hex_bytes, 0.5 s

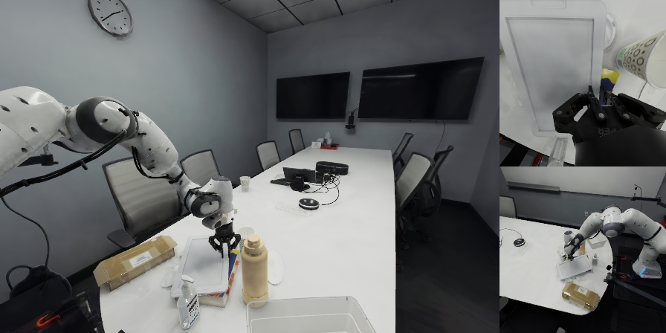R -115 599 724, 0 100 0, 100 0 9, 24. Camera 662, -1 28 96, 100 2 0

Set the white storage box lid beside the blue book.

7FA7FF804800800800FFF
